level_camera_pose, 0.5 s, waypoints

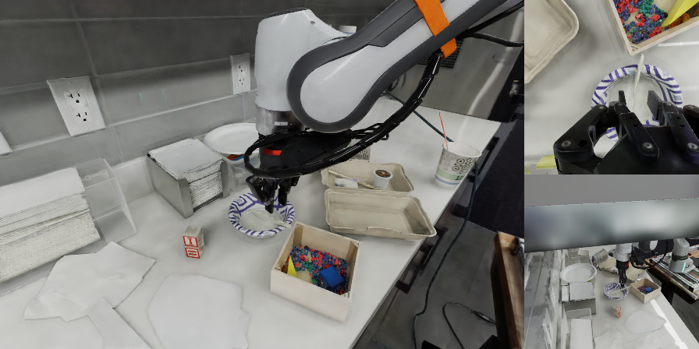R 31 352 427, 0 100 0, -77 0 -63, 35. Camera 432, 0 54 84, 100 0 0
R508588357500600500423500437035

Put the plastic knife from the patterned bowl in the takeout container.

R506601357500600500420500440036
